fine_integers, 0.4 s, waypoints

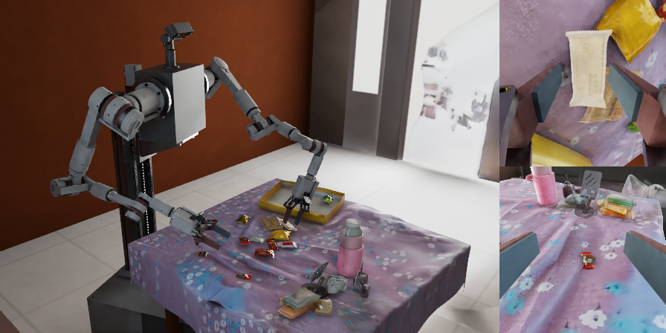R 399 -411 118, 94 -1 -35, 1 -100 3, 78. L 522 -29 34, -30 -20 -93, -63 -69 36, 48. Camera 949 -1676 884, -32 88 -34, 94 34 0
39868,-41053,11753,25649,353,17720,7791,52171,-2917,3446,26166,-10449,-3003,4846

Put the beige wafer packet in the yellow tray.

39871,-41252,11594,25654,315,17690,7791,51695,-3059,2528,26179,-10464,-3056,4680
